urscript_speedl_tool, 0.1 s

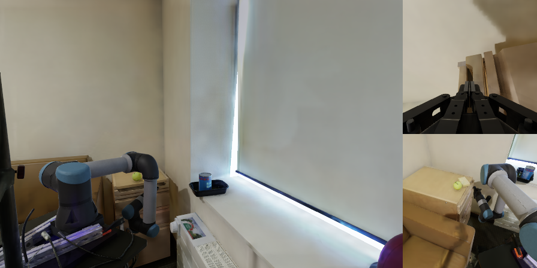R -324 584 1390, 42 -17 89, -11 97 23, 1. Camera 531, 0 13 99, 100 -1 0

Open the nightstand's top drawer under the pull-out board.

speedl(in_tool([0.019, 0.026, 0.005, -0.03, 0.00, -0.02]), a=5)
rq_move(131)
